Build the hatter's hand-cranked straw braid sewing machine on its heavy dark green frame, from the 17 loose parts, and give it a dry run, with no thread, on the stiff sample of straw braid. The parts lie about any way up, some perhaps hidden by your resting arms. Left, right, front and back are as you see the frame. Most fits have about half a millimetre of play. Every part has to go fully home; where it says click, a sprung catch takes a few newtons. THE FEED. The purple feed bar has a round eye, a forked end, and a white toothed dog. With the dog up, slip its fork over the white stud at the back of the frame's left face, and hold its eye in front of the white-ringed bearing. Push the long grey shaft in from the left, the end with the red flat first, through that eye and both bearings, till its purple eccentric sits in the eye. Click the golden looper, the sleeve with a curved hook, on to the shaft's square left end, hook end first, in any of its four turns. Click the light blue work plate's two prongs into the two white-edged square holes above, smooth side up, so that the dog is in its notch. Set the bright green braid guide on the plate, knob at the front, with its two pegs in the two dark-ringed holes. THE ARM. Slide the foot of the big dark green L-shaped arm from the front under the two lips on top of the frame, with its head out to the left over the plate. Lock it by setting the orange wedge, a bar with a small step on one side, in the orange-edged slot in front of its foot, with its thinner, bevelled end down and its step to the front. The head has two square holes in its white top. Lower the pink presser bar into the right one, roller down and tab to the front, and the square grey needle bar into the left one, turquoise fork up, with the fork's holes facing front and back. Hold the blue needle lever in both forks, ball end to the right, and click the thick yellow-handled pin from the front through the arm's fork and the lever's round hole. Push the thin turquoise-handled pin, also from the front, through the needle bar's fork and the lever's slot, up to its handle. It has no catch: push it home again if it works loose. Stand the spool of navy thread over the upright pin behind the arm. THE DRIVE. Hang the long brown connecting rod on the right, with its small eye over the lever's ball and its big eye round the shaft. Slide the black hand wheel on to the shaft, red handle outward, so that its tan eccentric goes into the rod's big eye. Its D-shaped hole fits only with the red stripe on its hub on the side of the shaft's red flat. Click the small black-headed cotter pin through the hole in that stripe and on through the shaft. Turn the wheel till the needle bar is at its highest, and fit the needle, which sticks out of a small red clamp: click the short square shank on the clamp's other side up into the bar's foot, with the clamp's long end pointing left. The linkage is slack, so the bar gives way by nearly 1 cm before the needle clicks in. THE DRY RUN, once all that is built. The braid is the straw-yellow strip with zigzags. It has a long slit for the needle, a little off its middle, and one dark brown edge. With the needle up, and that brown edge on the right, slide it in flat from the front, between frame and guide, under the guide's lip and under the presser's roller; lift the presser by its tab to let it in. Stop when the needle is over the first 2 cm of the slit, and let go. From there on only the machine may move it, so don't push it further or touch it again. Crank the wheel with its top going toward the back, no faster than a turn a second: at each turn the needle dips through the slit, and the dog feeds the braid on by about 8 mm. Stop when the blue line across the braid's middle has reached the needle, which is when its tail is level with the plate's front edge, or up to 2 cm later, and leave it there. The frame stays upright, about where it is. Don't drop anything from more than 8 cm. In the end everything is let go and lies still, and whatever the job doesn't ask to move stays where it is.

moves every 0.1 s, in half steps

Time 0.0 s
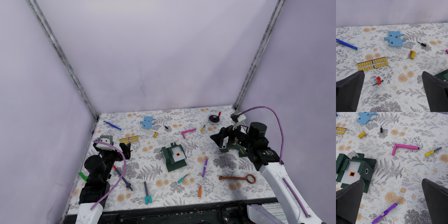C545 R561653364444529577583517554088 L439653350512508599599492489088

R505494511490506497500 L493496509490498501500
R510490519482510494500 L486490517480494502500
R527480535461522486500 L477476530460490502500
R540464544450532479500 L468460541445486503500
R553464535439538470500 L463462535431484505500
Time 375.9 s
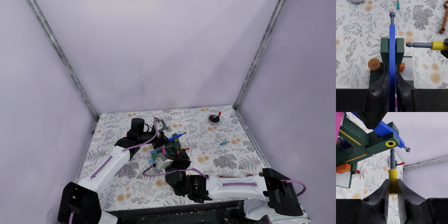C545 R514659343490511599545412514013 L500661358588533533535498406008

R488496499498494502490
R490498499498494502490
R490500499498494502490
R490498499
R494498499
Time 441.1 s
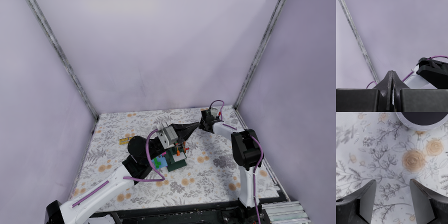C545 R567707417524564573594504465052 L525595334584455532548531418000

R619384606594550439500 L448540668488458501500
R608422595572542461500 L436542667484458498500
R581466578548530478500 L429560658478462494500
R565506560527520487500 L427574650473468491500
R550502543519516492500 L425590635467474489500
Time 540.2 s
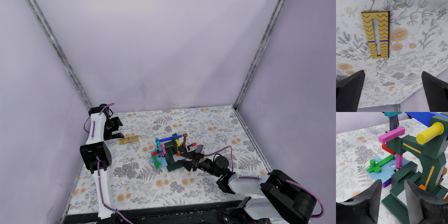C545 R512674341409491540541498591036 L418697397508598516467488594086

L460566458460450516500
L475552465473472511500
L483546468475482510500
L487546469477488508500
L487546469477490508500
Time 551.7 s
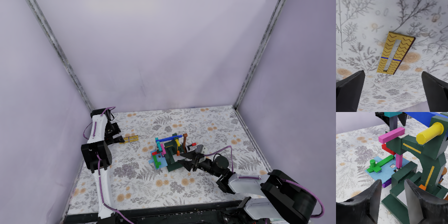C545 R512674341409491540541498591036 L418703391510599503452502588086

L545474516526504462500
L532508521522504476500
L518528524517504488500
L512538521513504493500
L504520518510504497500
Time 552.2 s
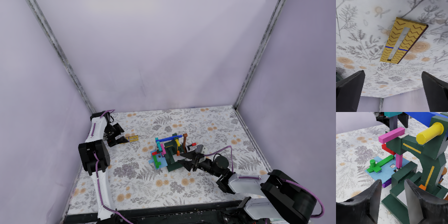C545 R512674341409491540541498591036 L423705392523597510452502588086

L500506516510504499500
L501502512508502499500
L501502508506502499500
L501502508506502499500
L501504506504504498500
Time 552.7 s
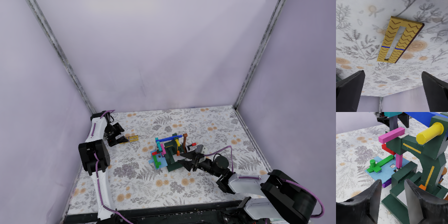C545 R512674341409491540541498591036 L424705393523597512452501588086

L502504502
L500502500
hold
hold
hold
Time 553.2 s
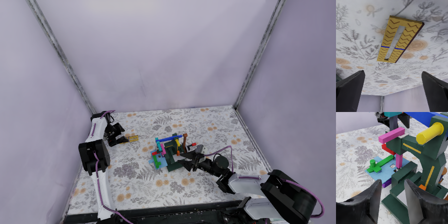C545 R512674341409491540541498591036 L424705394524596513453500588086

hold
L504520502
L505536507
L507538509
L507538513
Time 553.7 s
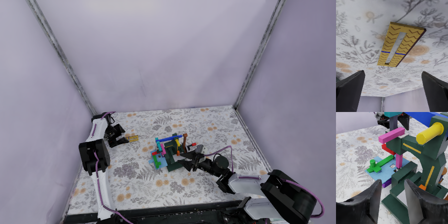C545 R512674341409491540541498591036 L424708394524596513454500589086

L509540513
L511544509
L511546507
L511544507498500500500
L510542505
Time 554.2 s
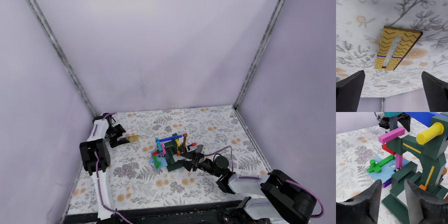C545 R512674341409491540541498591036 L424711395523596515454497589086

L510544503
L512542505
L512542505
L512542503494498499500
L510540501492498497500
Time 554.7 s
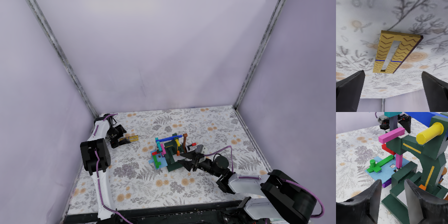C545 R512674341409491540541498591036 L425713396523596516455496589086

L508538499492498497500
L508536497492498497500
L506536497492498499500
L506534497492496499500
L506532497492498499500
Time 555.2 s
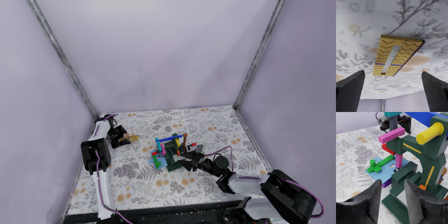C545 R512674341409491540541498591036 L426715396524596515455497589086

L506524497494498499500
L502510500
hold
L496494502
L496494502
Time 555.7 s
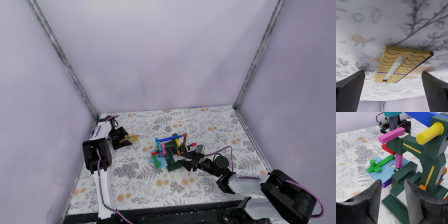C545 R512674341409491540541498591036 L426718395524596513454500589086

L496494502
L496494502
L496494502
L496494502
L498494502
L498494502
L498494504
L498494502
L498494502
L498494504
L498494502
L498494502
L498494502
L500494502502500500460
L500494502502500500460
L500496502502500500460
L498496502500500500460
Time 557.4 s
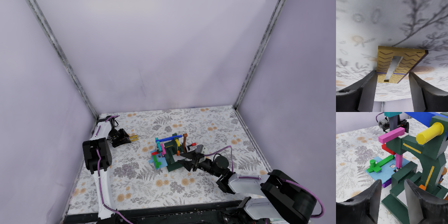C545 R512674341409491540541498591036 L426718395524596513454500589048

L500496502500500500460
L500496502500500500460
L500496502502500500460
L500496502
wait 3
R502504502509512493540 L500486498
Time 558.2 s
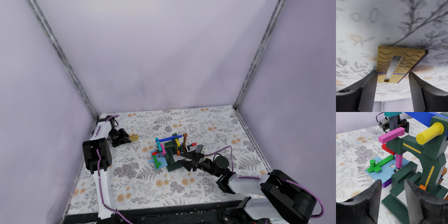C545 R512674341409491541541498591041 L426718396524596513454499589047

R502510504519522488540 L500476498
R511508511543546472529 L504450498502502500490
R523510514564566458500 L510424503504504500490
R539486516580586445500 L544388502516522500490
R552460523588600438500 L578362501526540500490
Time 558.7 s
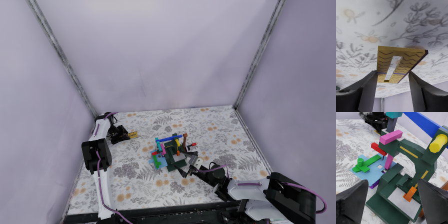C545 R510673339419491557557465575075 L427709398523596517456494590047

R555406515588608436500 L617350491536560501490
R552362505588612440500 L642346489544572502490
R532328501571602454500 L651352478550580501490
R518328498552592465500 L646360470550582501490
R511378529529570475500 L639370457552582503490
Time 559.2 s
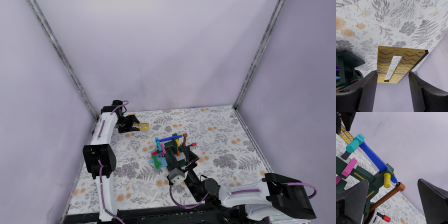C545 R509646336451472583567427516075 L451680396530590533495467594047

R503420555514548479500 L635378451554582503490
R500466560504528482500 L636382441558584506490
R493490558500516482500 L635384434562586506490
R483504531500506484500 L632388424564586506490
R479512514499500486500 L626388420568586504490
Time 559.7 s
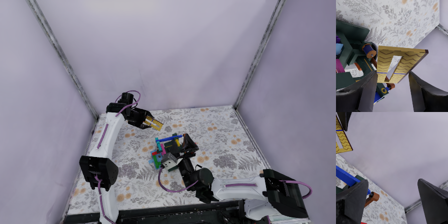C545 R511637345466471589566425500075 L476655384545578544537439569047

R480514504499498488500 L619394413570584505490
R482510502499496488500 L611396410572582505490
R484506502501496490500 L592414420564572504490
R484506502501496490500 L577430433558562504490
R486504503501496492500 L557454453544550502490
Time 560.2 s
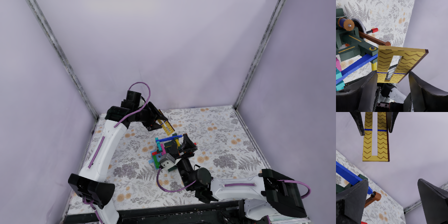C545 R510638345465472589564423501075 L493635366562562548559423522047

R488502501 L545474466536540501490
R494502501 L534490485524528500490
L524500496516520500490
L518500502512514499490
L516504506508512499490
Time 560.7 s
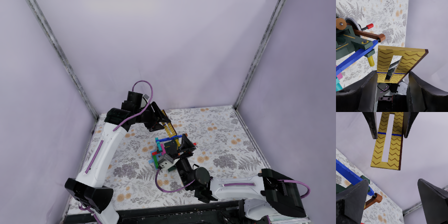C545 R508639345463473589562421502075 L496632362566558547562422509047

L516504506508510497490
L516504506506510497490
L514504505506508497490
L512500503504506498490
L508500503
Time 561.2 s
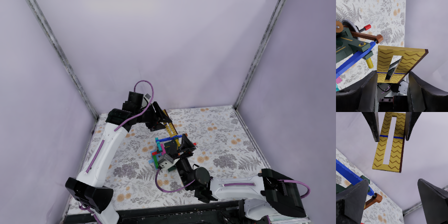C545 R508638345463473589562421502075 L498632363569556547561421503047

L504502502
L500504502
L500504504
L500504504
L500504504
L500504504
L500504504
L500504504
L500504502
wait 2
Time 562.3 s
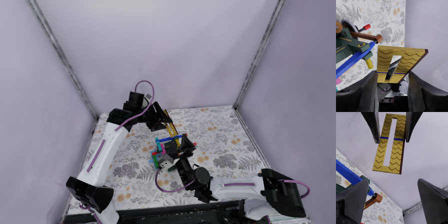C545 R508638345463473589562421502075 L498632363569556546561421503047

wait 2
R498502498502502504500
R494504497505504507500
R492506497507506509500
R492506497507508511500
R496500496509508513500
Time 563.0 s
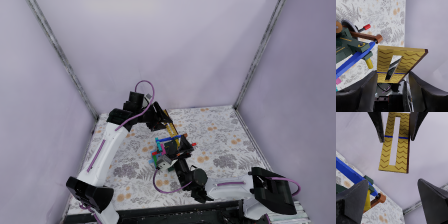C545 R507641346466470589563422498075 L498632363569556546561421503047

R499492494508508517500
R500492496509506515500
R500494496507506513500
R500498496505504509500
R498500498505504507500
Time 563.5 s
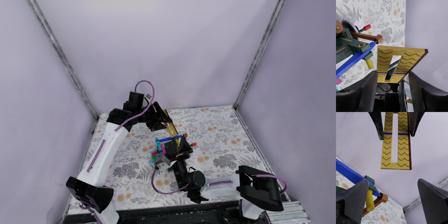C545 R507643347471465589566425492075 L498632363569556546562421503047

R498498496503502506500
R498494496503502506500
R497492494503500506500
R497492494503500506500
R497494494503500506500
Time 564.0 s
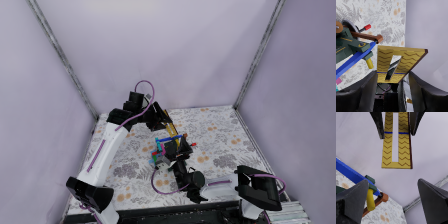C545 R507643347471465589566426492075 L498632363569556546562421503047

R495494493503500506500
R497494494
R498496496
R500496496
R501498494
R500496496
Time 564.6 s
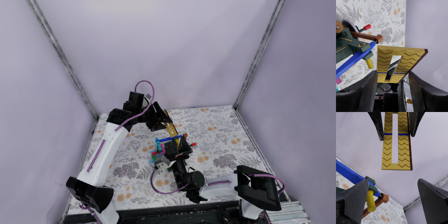C545 R507643347472465589567426492075 L498632363569556546562421503047

R502496496
R502496498
R504496498
R504498498
R502498498
R504496498
R504496498
R502498498
R502496498
R504496498
R504496498
R502498498
R504498498
R502496498
R499486514502500504500
R493476527
R490466541501500506500
R483464551502498504500
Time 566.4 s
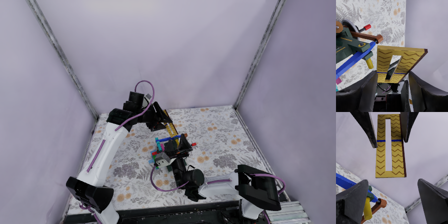C545 R507638349475462589572431490075 L498632363569556546562421503047

R479480548
R470496539499494488500
R467512527496494482500
R468518523496494480500 L498506500
R470520519494494477500 L498506500
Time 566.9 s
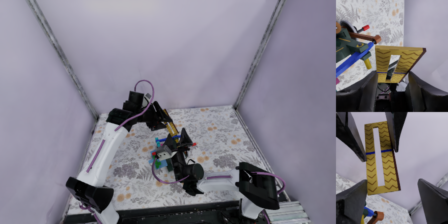C545 R507634353478458588576436489076 L499631363569555547561421503046

R472522519494496477500 L498506500
R472522517494496475500 L498506500
R472524517494496475500 L498506500
R474524516494496477500 L498506500
R477526512494498477500 L498506500
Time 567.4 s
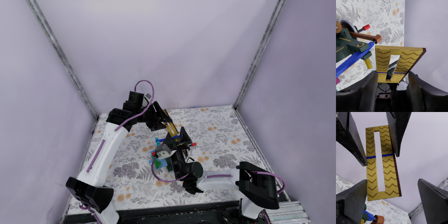C545 R506633354476458587575435489076 L498632363569555546561421503046

R479528508494498479500 L498504500
R483528506494500481500
R485526505494500483500
R490522503493500487500 L500500504
R494518501495502491500
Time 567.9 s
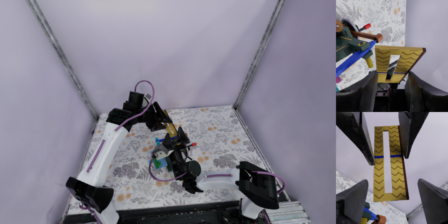C545 R504635355472461588571430491076 L498632362569556546562421503046

R498510502
R502504500
hold
R504498498
R504498498
R504498498
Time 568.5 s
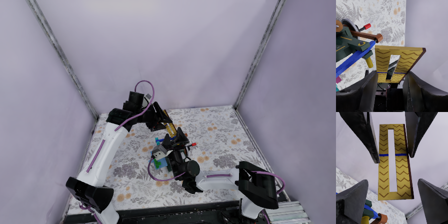C545 R503637355472463588569428492076 L498632362569556546562421503046

R504498498
R504498498
R502496498
R502496498
R500496498
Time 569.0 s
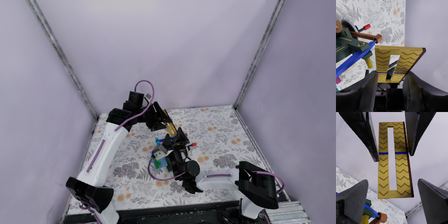C545 R504637355473463589569428492076 L498632363569556546562421503046

hold
hold
R500498500502500500460
R500500500500500500460
R500500500500500500460
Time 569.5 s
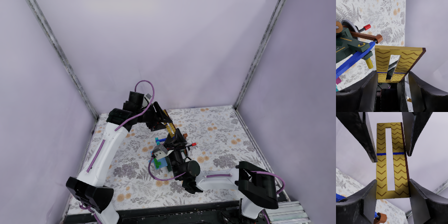C545 R504636355473462589570429491045 L498632363569556546562421503046

R498500500500498498460
R500500500500498498460
R500500500500498498460
hold
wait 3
L502500500500500500540
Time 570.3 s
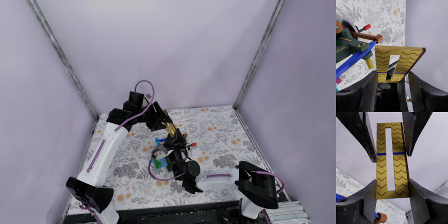C545 R504636355473463589570429491045 L498632363569556546562421503047

L500500500500500500540
L500500500500500500537
hold
L492494495
R504498498 L483488492
